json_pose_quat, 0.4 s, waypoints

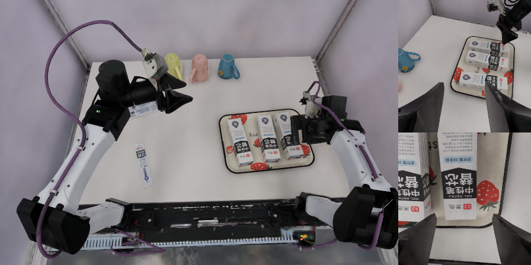R 254 -337 115, 48 4 -88, 8 -100 0, 72. L 299 72 362, 33 -94 -10, -94 -33 1, 50. Camera -115 39 907, 46 0 -89, -3 -100 -1
{"right": {"position": [0.254, -0.337, 0.115], "rotation": [0.012, -0.968, -0.040, -0.247], "gripper": 0.072}, "left": {"position": [0.299, 0.072, 0.362], "rotation": [0.392, 0.606, -0.426, 0.546], "gripper": 0.050}}

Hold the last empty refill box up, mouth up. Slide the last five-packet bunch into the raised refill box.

{"right": {"position": [0.251, -0.337, 0.123], "rotation": [0.013, -0.968, -0.037, -0.248], "gripper": 0.073}, "left": {"position": [0.300, 0.072, 0.362], "rotation": [0.389, 0.606, -0.426, 0.547]}}
